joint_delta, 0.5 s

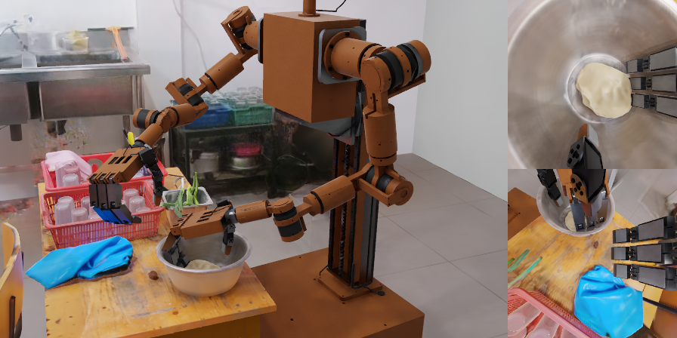R joints 147 -89 -139 -54 37 26 17, 587 25 213, -54 11 -83, -79 29 55, 55, tips -133 -48 135, -155 -112 132, -132 -140 131, -109 -167 118. L joints -75 -94 -88 89 -75 -38 -87, 422 129 62, -38 19 -91, 92 14 -36, 92, tips -133 47 138, -185 151 116, -161 182 119, -128 202 113. Torso joints 556. Base. Camera 1060 1574 913, -44 -83 -34, -88 47 0

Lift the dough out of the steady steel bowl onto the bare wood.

R462474516501437488518499t500500500m500500500r500500500 L502516495483455497522489t500504498i507493499m509491502r508492503 B500500499
